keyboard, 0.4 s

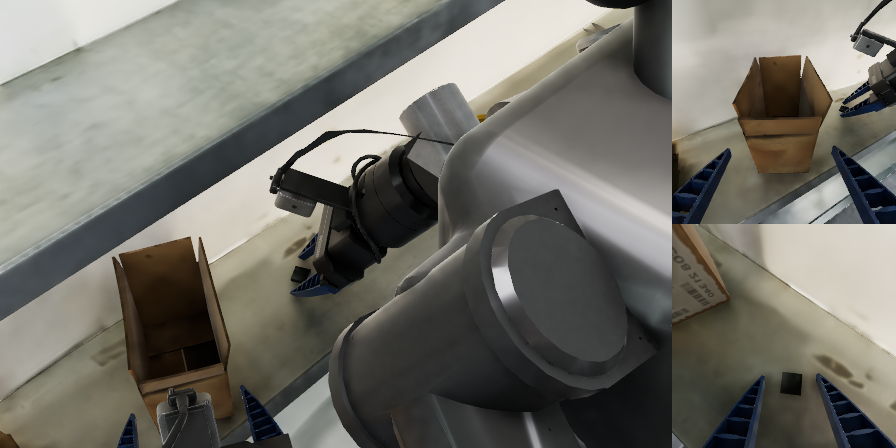R -38 777 570, -59 80 8, 14 0 99, 51. L -136 688 341, -27 27 92, 96 0 28, 100. Camera 788, 0 77 64, 100 0 0

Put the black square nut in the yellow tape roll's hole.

R> a4 r4 j1 x1
